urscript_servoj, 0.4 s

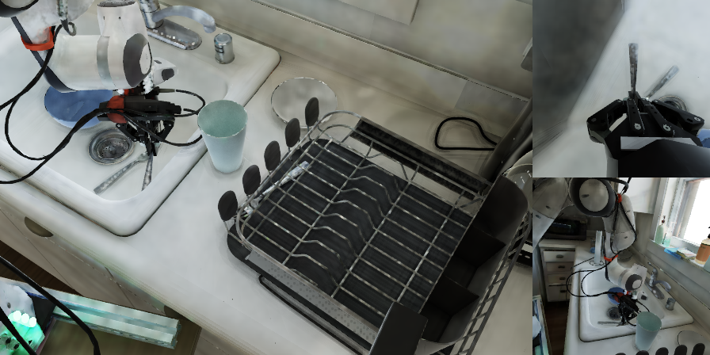R joints -22 36 11 -126 -27 147 2, 459 -88 -115, -23 -8 -97, -22 98 -3, 9. Camera -128 -498 756, 54 13 -83, 23 -97 0
servoj([-0.3853, 0.6361, 0.1985, -2.2032, -0.4783, 2.5686, 0.0321])
rq_move(228)

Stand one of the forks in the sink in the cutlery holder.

servoj([-0.4366, 0.5269, 0.2503, -2.2707, -0.4099, 2.5057, -0.0422])
rq_move(254)
